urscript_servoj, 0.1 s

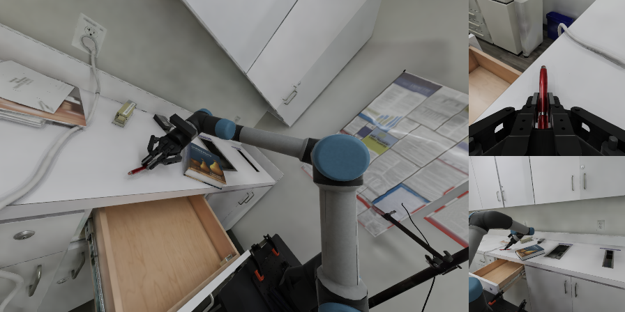R joints -169 -46 72 -92 -42 -121, 596 443 45, -42 67 -61, 85 53 0, 11. Camera 238 690 356, 46 -84 -29, -59 -54 60
servoj([-2.9432, -0.8030, 1.2530, -1.5994, -0.7371, -2.1147])
rq_move(223)

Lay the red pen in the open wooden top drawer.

servoj([-2.9923, -1.0105, 1.6016, -1.7757, -0.6651, -2.0560])
rq_move(255)
